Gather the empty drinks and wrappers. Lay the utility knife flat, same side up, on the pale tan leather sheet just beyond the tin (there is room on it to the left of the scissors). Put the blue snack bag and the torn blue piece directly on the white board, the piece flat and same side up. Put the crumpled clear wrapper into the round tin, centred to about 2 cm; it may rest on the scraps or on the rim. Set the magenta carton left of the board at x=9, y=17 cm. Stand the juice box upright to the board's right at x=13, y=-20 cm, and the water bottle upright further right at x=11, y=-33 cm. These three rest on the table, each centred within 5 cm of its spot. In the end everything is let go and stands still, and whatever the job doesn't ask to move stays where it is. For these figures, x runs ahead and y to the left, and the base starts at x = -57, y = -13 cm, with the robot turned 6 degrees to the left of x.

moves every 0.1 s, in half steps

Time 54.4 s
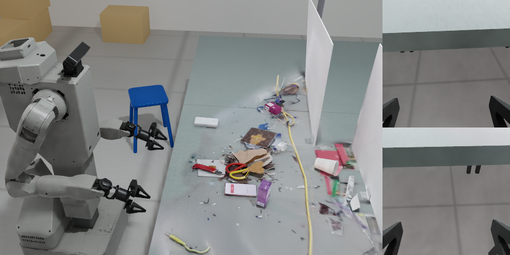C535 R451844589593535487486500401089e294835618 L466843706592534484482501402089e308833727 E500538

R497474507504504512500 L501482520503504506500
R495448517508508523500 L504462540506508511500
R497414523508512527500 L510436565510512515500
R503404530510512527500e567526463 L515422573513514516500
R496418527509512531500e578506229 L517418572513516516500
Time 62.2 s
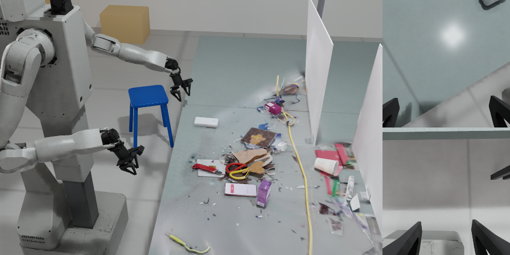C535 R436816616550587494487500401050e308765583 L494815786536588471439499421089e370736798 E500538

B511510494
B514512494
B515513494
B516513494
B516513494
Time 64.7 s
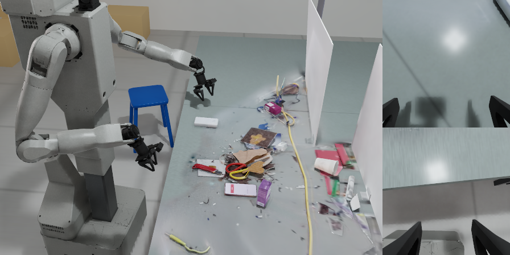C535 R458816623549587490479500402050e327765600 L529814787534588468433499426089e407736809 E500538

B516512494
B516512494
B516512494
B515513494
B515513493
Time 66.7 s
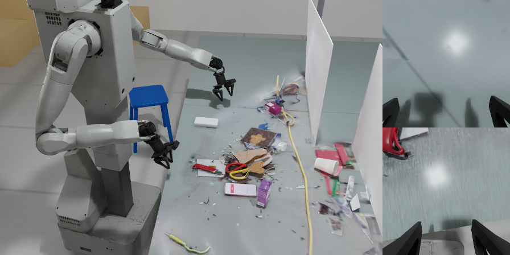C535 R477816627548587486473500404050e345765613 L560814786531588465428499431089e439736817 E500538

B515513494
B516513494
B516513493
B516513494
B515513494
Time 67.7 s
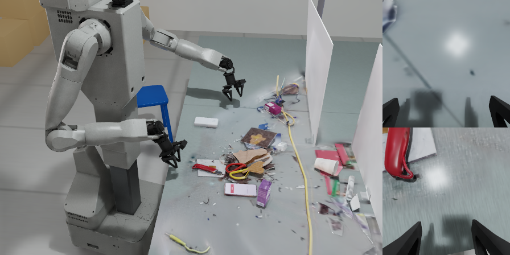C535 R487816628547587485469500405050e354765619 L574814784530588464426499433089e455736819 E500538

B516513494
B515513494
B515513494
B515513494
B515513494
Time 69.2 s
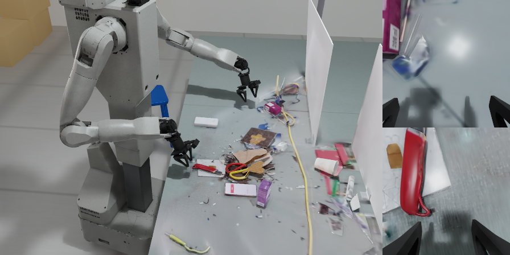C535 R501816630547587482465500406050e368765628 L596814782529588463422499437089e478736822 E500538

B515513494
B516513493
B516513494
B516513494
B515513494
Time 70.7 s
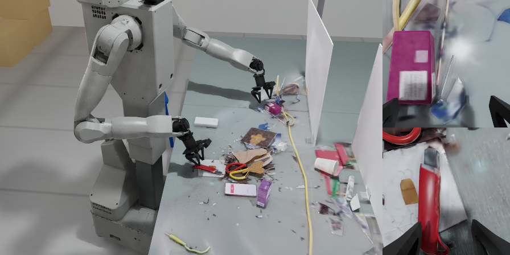C535 R515816631546587480460500408050e382765635 L617814778527588462419499441089e502736824 E500538

B515513493
B515513494
B511510496
B507507498
B504504499
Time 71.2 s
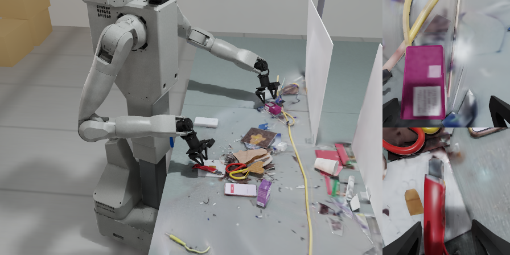C535 R519816632545587479459500409050e386765638 L624814777526588461419499442089e509736825 E500539

hold
hold
hold
hold
E501597
E501597
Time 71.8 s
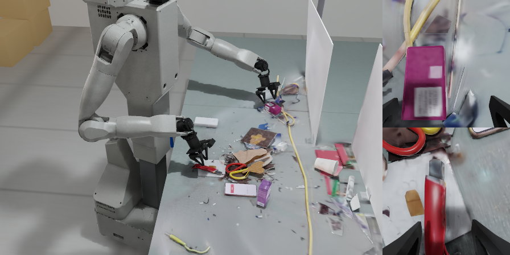C535 R519816632545587479459500409050e386765638 L624814777526588461419499442089e509736825 E500547

E501556
E501509
hold
hold
R502506504 L504506503
R502510508 L507508505
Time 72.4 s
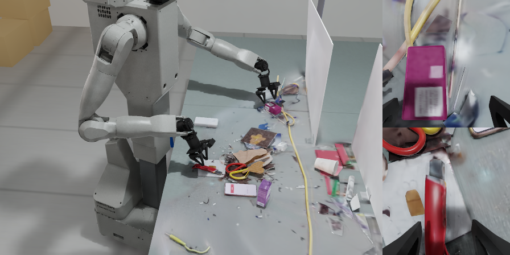C535 R519816632546587479459500409050e386765638 L624815777526588461419499442089e509736825 E500557

R501512511 L512510507500498500500
R503514510 L514508506
R504512509 L514508506499496498500
R504514509 L511510504
R504512505 L507516501
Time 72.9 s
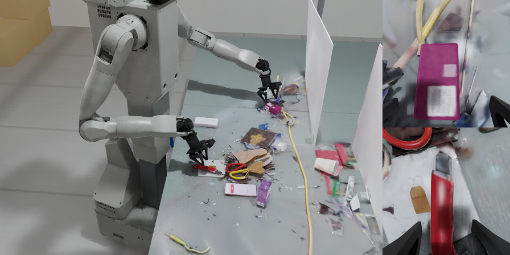C535 R519819634545587479459500409050e387766639 L627816780528588462420500440089e511736823 E500557

R504514505 L507516501
R504514505 L510516502500498500500
R503514507 L507514501
R504514505 L504516498
R504516503 L503518496
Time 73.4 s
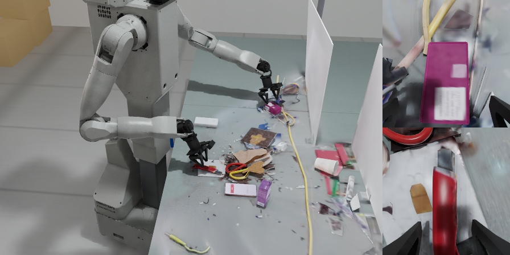C535 R519822635545587479459500409050e387766639 L629819781528589463420500439089e512737822 E500557

R504516500 L501522497
R504516498 L502520495
R504516498 L500520496
R502516499 L500518496
R503516501 L500520496
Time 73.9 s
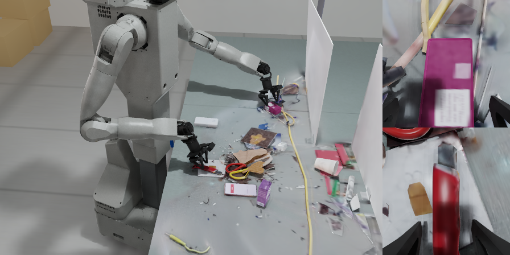C535 R520825636545587479459500409050e387766639 L629822781528588463420500439089e513738820 E500557

R504516498 L500520496
R504516498 L499522494
R502516499 L499520494
R502516499 L499520494
R502516499 L499518494
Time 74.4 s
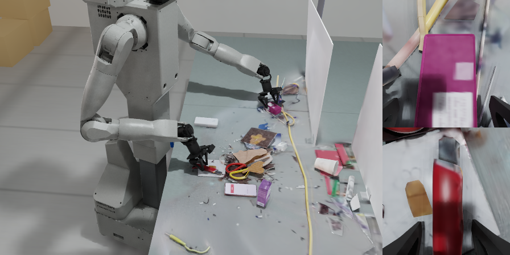C535 R520828636545587479459500409050e388766639 L629826781528589463420500440089e513740818 E500557

R503516496 L500518496
R503516496 L500518496
R503516496 L499518494
R500500500 L500500500
R500500500 L500500500
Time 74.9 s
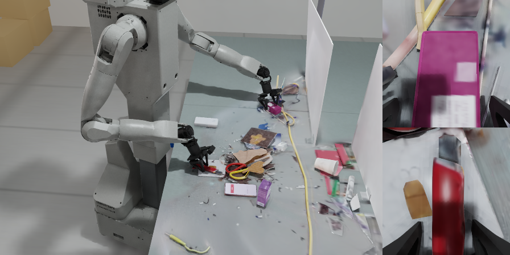C535 R520830636546586479459500409050e388766638 L629828781528588463420500440089e514741817 E500557

hold
L500504500
R499502498 L499500498
R499498498 L499496498
R500498500500500500466 L500496500500500500460
R501500502500500500466 L501498502500500500460
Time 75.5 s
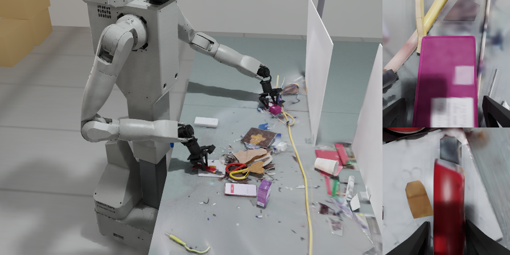C535 R520829636546586479459500409034e388766638 L630827780528588462420500440067e514741817 E500557

R500504500500500500480 L500502504500500500469
R500504500500500500487 L499504503501500502487
R500504500500500500487 L499504503501500502487
R500504500500500500487 L499502503500498500487
R500494500 L499496503
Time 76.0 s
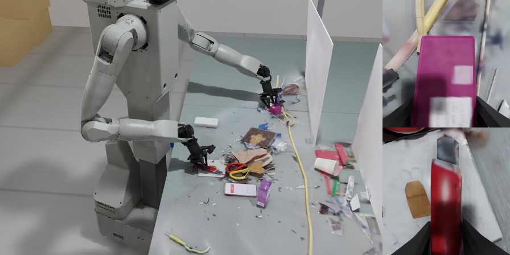C535 R520829636546586479459500409031e388766638 L630827781528588462420500440058e514740817 E500557

R500486500 L498486501
R500468500 L500470500
R500456500 L501456502
R501442502 L502442504
R502436504 L499436503
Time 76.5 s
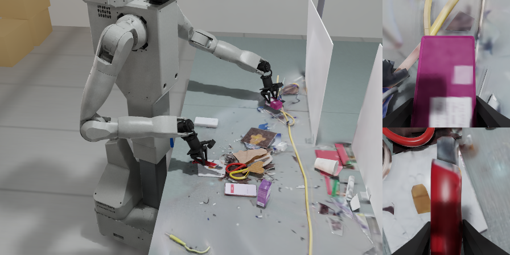C535 R520819636545587479459499409031e387766639 L630816781529588462421500439058e513737821 E500557

R503458505 L498460501
R503486505 L496490502
R499504503 L496508500
R498504501 L492512497
L494510496
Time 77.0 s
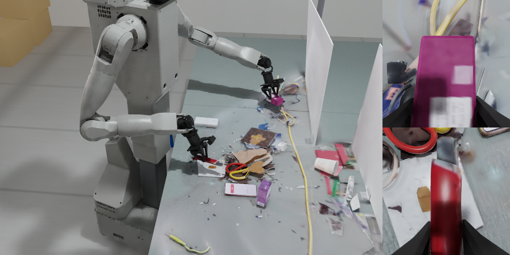C535 R520815636545587479459500409031e387766640 L630812782529588463420501439058e512735824 E500557

L496508497
L498506496
L498504496
L499504498
hold
hold
hold
R500504500
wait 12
R527502509500494500490 L478502482
R554502520500488500490 L454504465
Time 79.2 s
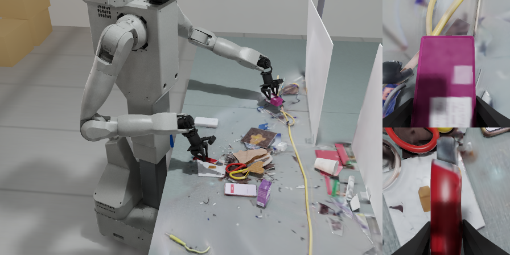C535 R521816637545587480461499408031e389767640 L628811779529588463421501439058e510735825 E500557

R578498522501486497490 L433508453
R586492516500488496490 L427514455501502502490
R576492514498488496490 L431514460
R575494517499486498490 L438510459
R574498519499486498490 L440506458
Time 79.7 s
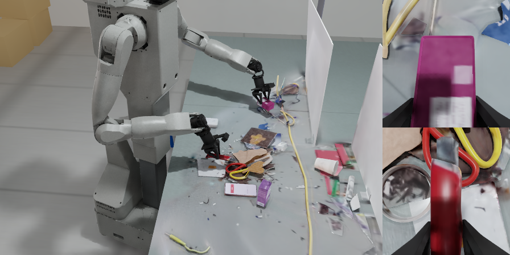C535 R538816643547587487472500404031e405770637 L614812768529588463420501440058e500738827 E500557

R573496518499488498490e575506466 L439504456499502503490
R575494517499488498490e576502460 L435508458
R579492512498486496490 L438506459
R575492503496488497490 L442504459
R573494509497488499490 L439506456e466504508
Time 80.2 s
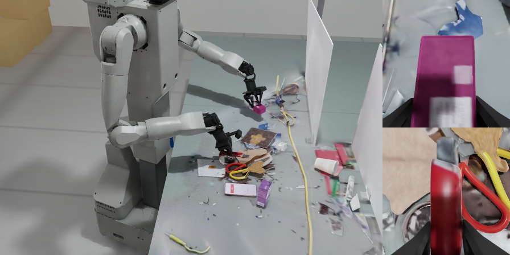C535 R555816648549587492483500401031e422770631 L599812758528588462420500440058e491740828 E500557

R576496519499486498490e583490460 L437506457500502500490e469502509
R575496526501486497490e584486452 L438506459
R579494512498486496490 L440504460
R581492496496488497490 L439504456
R575492499496490497490 L439504456
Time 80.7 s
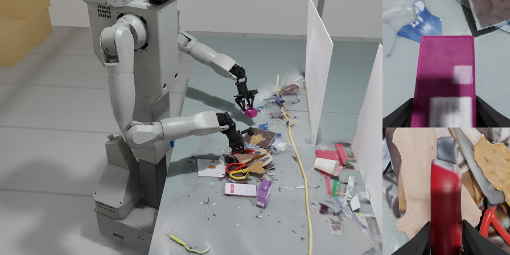C535 R571817653549587498495500400031e440767624 L585812747527588462419500441058e483742828 E500557

R557504512499492498490e569476459 L438508459e473504504
R543514519501492497490e559474458 L437506457e476502505
R537518502499494498490 L439504461
R527520473 L444500463
R516524479e523486473 L444502458500502500490
